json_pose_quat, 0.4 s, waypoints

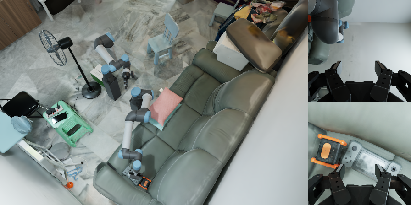R -683 -858 600, -23 -3 -97, -48 88 8, 59. L -140 -271 992, -77 -64 1, 1 0 100, 63. Camera -780 -1187 2771, 34 29 -89, 64 -77 0
{"right": {"position": [-0.683, -0.858, 0.600], "rotation": [0.114, 0.249, -0.962, -0.012], "gripper": 0.059}, "left": {"position": [-0.140, -0.271, 0.992], "rotation": [0.642, 0.639, -0.299, -0.302], "gripper": 0.063}}

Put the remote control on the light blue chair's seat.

{"right": {"rotation": [0.113, 0.250, -0.962, -0.013], "gripper": 0.060}, "left": {"position": [-0.343, -0.177, 0.991], "rotation": [0.579, 0.576, -0.407, -0.408], "gripper": 0.064}}
